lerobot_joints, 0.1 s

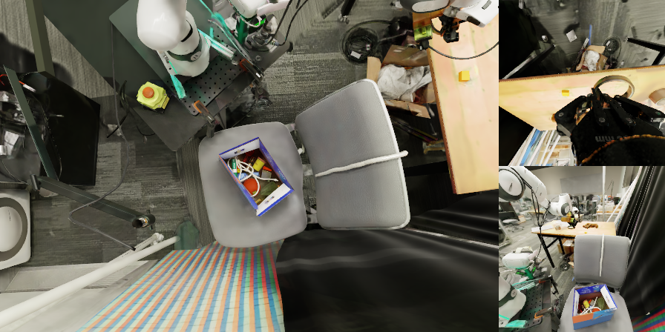R joints 43 30 5 -93 1 146 -6, 519 584 102, 22 32 -92, -78 62 3, 8. Camera 508 -150 942, -7 6 -100, 65 76 0
{"j1.pos": 43.2, "j2.pos": 30.3, "j3.pos": 5.2, "j4.pos": -93.1, "j5.pos": 0.7, "j6.pos": 146.1, "j7.pos": -5.9, "grip.pos": 9}

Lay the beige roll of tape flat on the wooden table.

{"j1.pos": 46.1, "j2.pos": 39.8, "j3.pos": 3.4, "j4.pos": -80.4, "j5.pos": -1.5, "j6.pos": 143.6, "j7.pos": -2.0, "grip.pos": 0}
